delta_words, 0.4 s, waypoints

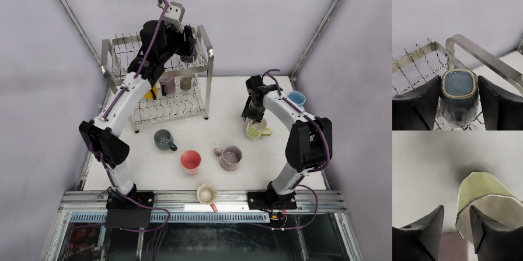R 244 745 483, 14 93 33, 91 1 -41, 37. L -41 416 638, 49 2 87, 87 1 -49, 51. Camera 848, -2 87 50, 100 2 0

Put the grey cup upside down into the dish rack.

R right 0 tipaway 0 close 37 L down 4 away 1 tipaway 0 open 23
